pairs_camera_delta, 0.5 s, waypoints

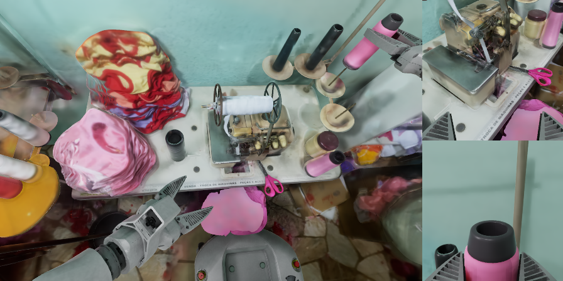R 495 -320 582, -30 -76 57, 95 -24 18, 62. L -42 146 534, 50 -20 84, 68 70 -23, 98. Camera 771, 8 -38 -92

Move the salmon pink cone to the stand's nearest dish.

R: position x=-1 y=+130 z=-44 rotation rx=+0.2 ry=-0.1 rz=+0.2 grip=-40 | L: position x=+110 y=+24 z=+52 rotation rx=+0.5 ry=-7.1 rz=-15.8 grip=+2
